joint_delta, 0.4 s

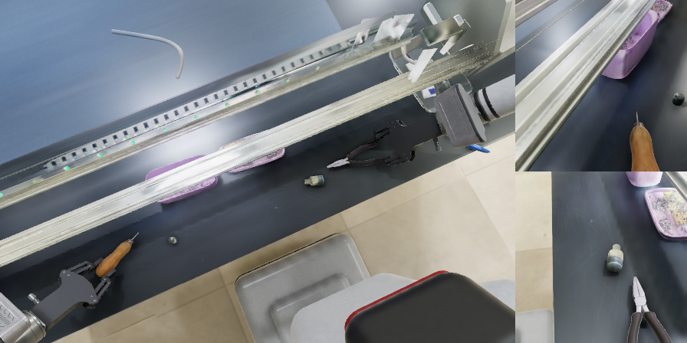R joints 8 89 -81 -81 -96 -93 93, 273 -226 24, 9 63 -77, 99 -15 0, 43. L joints -11 -80 54 34 103 102 -69, 275 400 31, 33 -61 -72, -89 -46 -1, 27. Camera 207 90 716, 18 -8 -98, -40 -91 0

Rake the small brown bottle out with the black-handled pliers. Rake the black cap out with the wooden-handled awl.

R498489508533506496471487 L547480471532484483468485
